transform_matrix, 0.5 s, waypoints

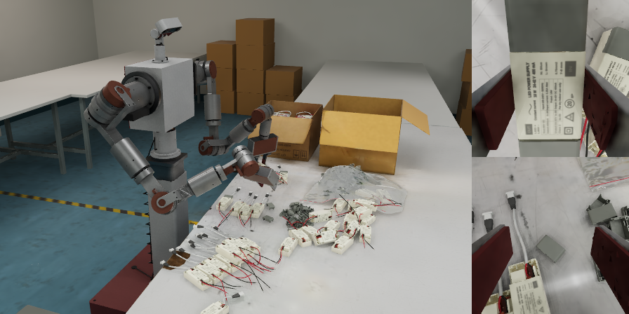R 474 14 117, 18 69 -70, 97 -26 -1, 55. L 339 333 75, -15 10 -98, 58 82 0, 39. Camera 944 -1676 885, -32 88 -34, 94 34 0
right matrix: 0.186 0.966 0.179 0.474 0.680 -0.258 0.686 0.014 0.709 -0.006 -0.705 0.117; gripper: 0.055
left matrix: -0.804 0.577 -0.147 0.339 0.567 0.817 0.104 0.333 0.180 0.001 -0.984 0.075; gripper: 0.039

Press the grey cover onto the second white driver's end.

right matrix: 0.294 0.924 0.246 0.490 0.704 -0.383 0.598 -0.097 0.646 -0.002 -0.763 0.064; gripper: 0.054
left matrix: -0.871 0.465 -0.159 0.308 0.458 0.885 0.080 0.347 0.178 -0.003 -0.984 0.029; gripper: 0.000
